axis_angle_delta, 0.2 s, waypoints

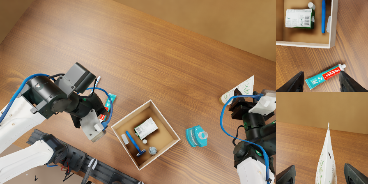R 460 -287 183, 91 24 -34, 26 -97 0, 59. L 181 130 168, 4 -45 -89, -87 42 -25, 44. Camera 146 -21 778, 26 12 -96, 42 -91 0

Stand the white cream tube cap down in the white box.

right position: 2.1 0.1 -0.7; rotation: -0.06 0.28 -0.96 2.1; gripper: 5.9
left position: 0.0 0.0 0.0; gripper: 4.4
